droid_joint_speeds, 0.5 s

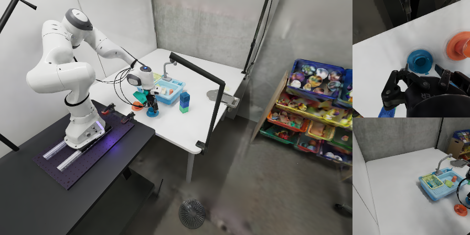R joints 52 63 -51 -136 96 136 -55, 397 -119 41, 0 0 -100, 36 93 0, 87. Camera -265 -733 848, 60 36 -71, 51 -86 -1

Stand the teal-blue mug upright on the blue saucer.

[0.28, -0.27, -0.40, -0.20, -0.39, -0.07, 0.19, 0.00]
